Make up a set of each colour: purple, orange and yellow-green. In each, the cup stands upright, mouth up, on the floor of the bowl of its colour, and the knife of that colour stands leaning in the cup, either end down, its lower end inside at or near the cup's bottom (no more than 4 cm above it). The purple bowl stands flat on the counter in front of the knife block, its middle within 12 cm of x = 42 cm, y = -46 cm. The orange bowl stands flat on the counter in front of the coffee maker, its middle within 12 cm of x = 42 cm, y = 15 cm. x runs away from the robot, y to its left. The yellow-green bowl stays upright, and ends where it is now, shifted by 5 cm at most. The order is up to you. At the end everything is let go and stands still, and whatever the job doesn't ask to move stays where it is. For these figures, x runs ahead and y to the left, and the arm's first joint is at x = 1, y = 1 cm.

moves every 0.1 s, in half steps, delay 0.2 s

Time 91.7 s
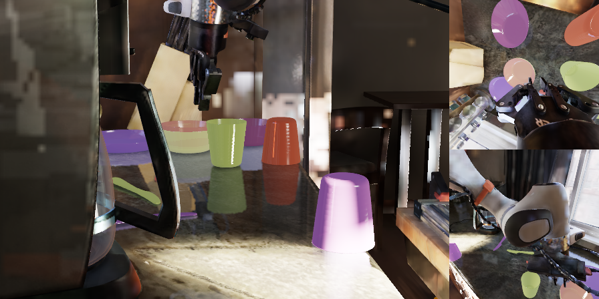C511 R489546590491597523531525408029e584430518

R484516491
R486516492
R488512495
R493508496
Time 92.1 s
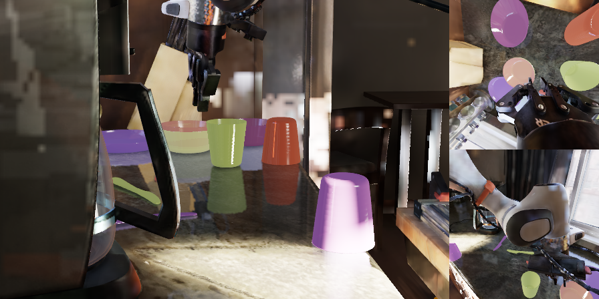C511 R489547590492597523531524408029e583430518

R497502500
hold
R503496500
R503496500
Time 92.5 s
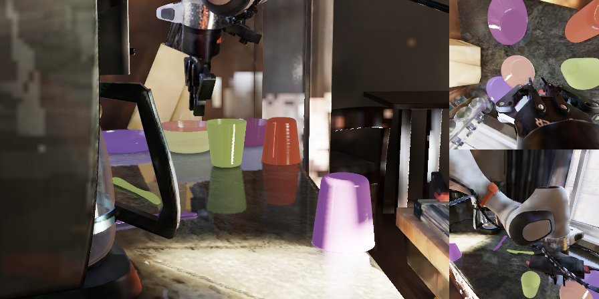C511 R487548589493597522530524408029e581431517

R506496500
R506496500
R506496500
R506496500
R506496500
R504496498
R504496498
R504498498
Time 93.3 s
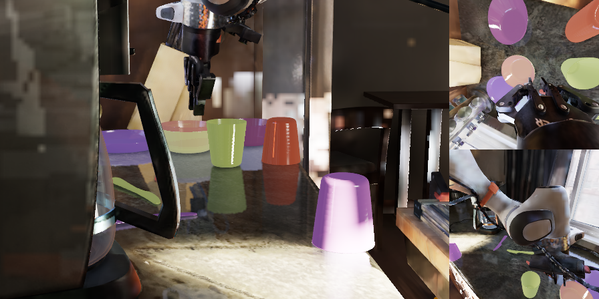C511 R487548589493597522531524408029e581431517

R504500498
R504502498
R503504497
R501502499
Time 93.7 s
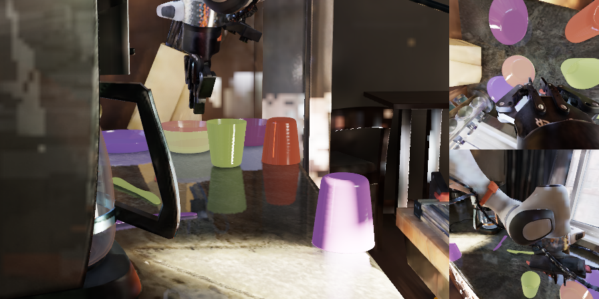C511 R487547589493597522531523408029e581431517

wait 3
R499516504
R499528510
R498536514
R494532516
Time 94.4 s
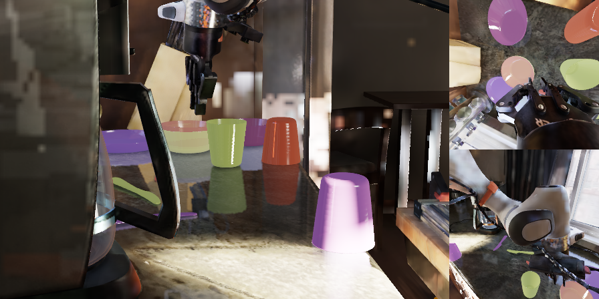C511 R488548589493597521531522408029e581431517

R488534516
R482536513
R481536512
R482536513
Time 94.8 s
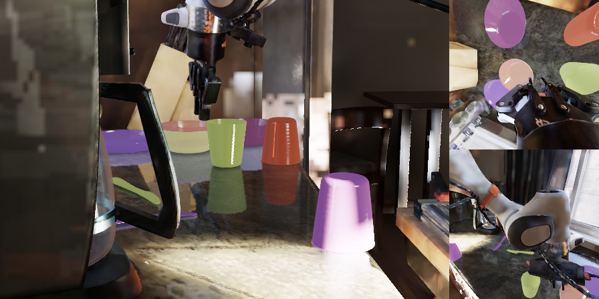C511 R490551590494598520531521407029e580432518

R481536515
R482534516
R484530515
R482524513
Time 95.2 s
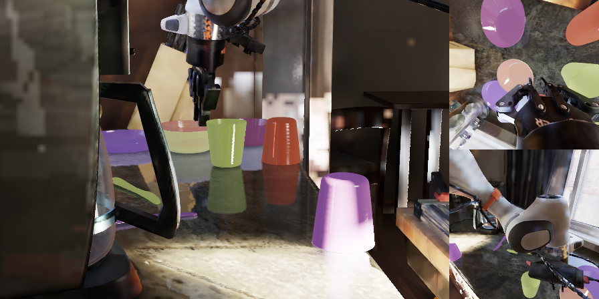C511 R489554590494598520531521407029e578433518

R484520512
R482516511
R482514511
R484514512
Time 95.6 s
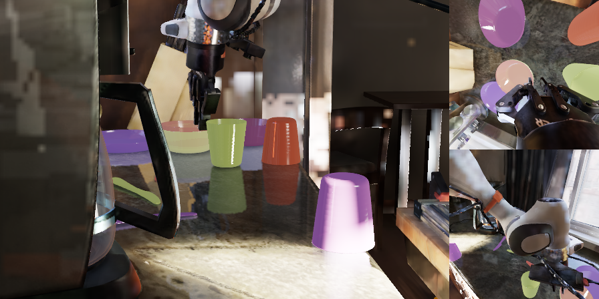C511 R489556590494598520531521407029e577433518

R484514512
R485512511
R489510509
R492504506
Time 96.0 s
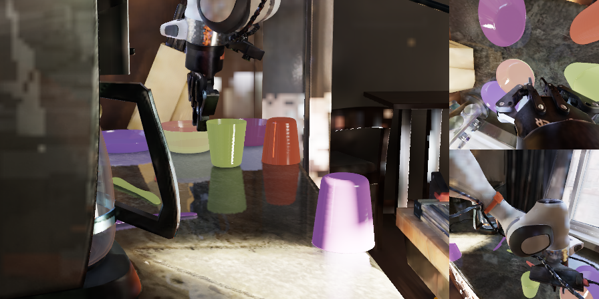C511 R488557591493597521531523408029e576434518

R493498505
R494496503
R497494500
hold
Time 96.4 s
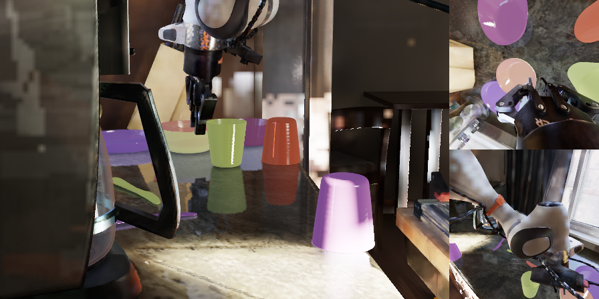C511 R487558592492597522531524408029e574435518

hold
R504500498
R504500498
R504500498
R504500496
R504500496
R504500496
R504500496
R505500494
R505500491
R505500491
R505500491
R505500494
R505498494
R505498494500500500472
R505498494500500500472
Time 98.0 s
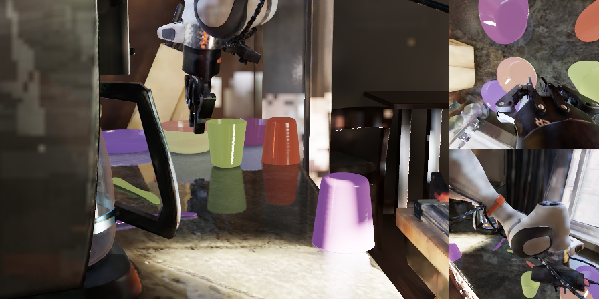C511 R487558592492597522531523408029e574435518

R504498496500500500475
R504496496500500500486
R501496496
R503496497
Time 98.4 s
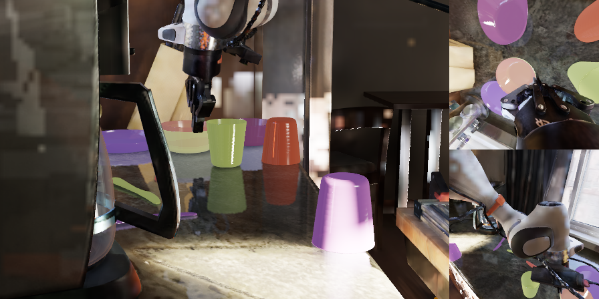C511 R487558591493597522531523408002e574435518

R503496497
R503496500
R501496501
R502498504
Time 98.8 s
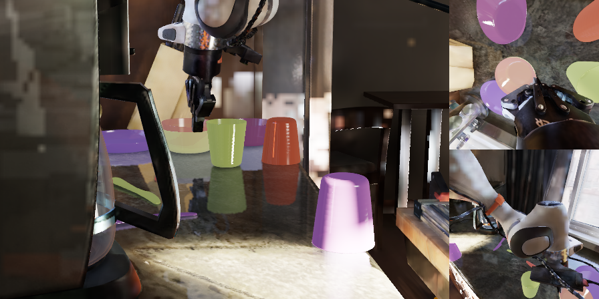C511 R487558591492597522531523408002e575434518

R502498504
R502500504
R500492503
R500482503
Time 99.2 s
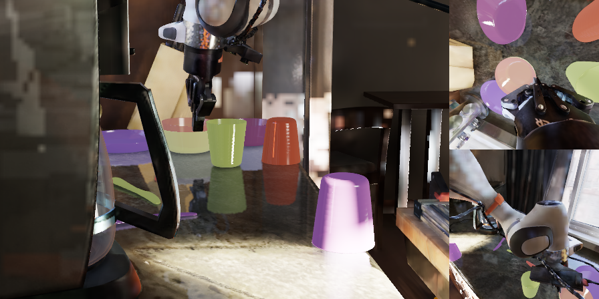C511 R487558591492597522531523408002e575434518

R499462501
R500442500
R497420500
R496406502
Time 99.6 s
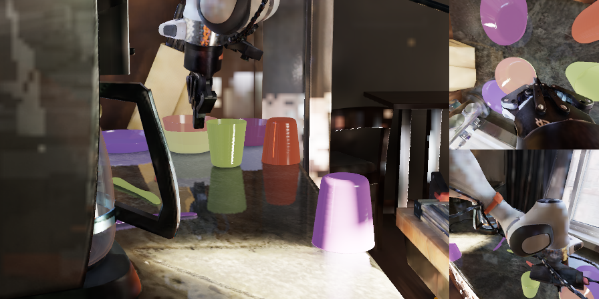C511 R488555591493597522531524408002e578433518

R494426500
R494454500
R494482500
R493498502
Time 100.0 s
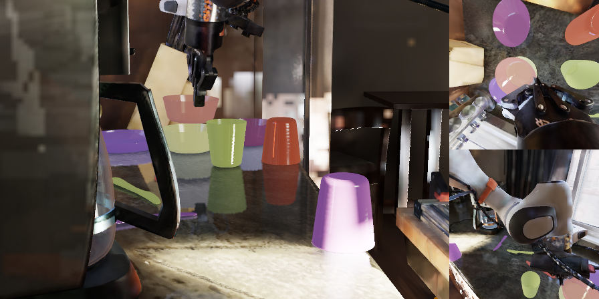C511 R488543591492597522531523408002e583430518

R492502503
R492502503
R492502506
R493502507
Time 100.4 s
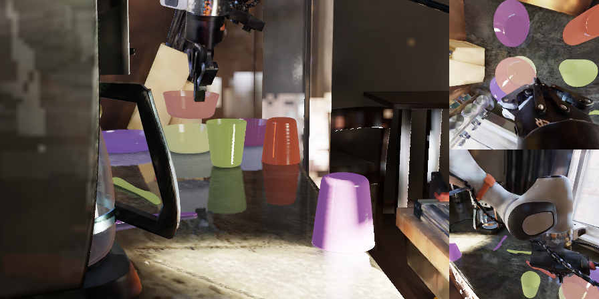C511 R488542590492597521531523408002e585430518

R495502509
R496502507
R496502504
R499500501
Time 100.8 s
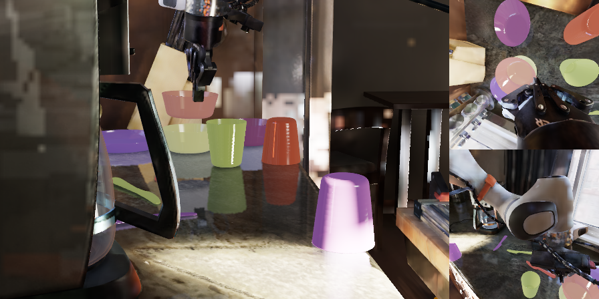C511 R488543591492597522531523408002e584430518

hold
hold
hold
hold
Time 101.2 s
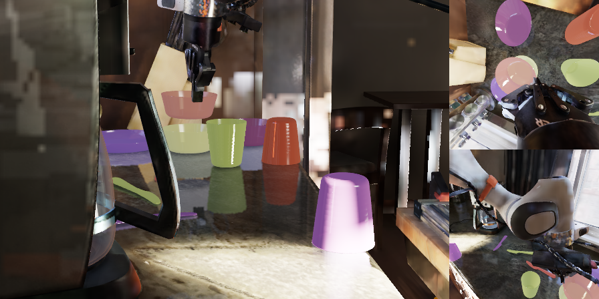C511 R487543591493597522531524408002e584430518

R506486479
R511474458
R517460434
R523448416
R531446404
R538448397494498503498
